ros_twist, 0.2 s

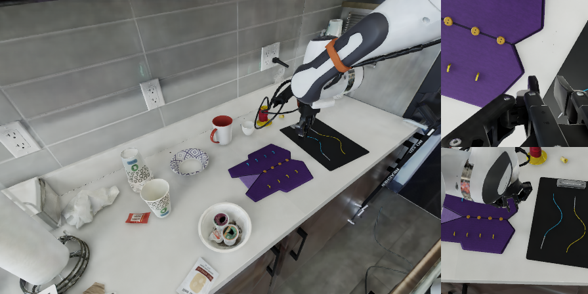R 565 -71 116, 1 -3 -100, 32 -95 3, 22. Camera 159 500 631, 67 -35 -65, -51 -86 -6

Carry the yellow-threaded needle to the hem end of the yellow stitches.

twist: {linear: {x: 0.025, y: -0.105, z: 0.000}, angular: {x: -0.02, y: 0.00, z: -0.23}}
gripper: {position: 0.022}
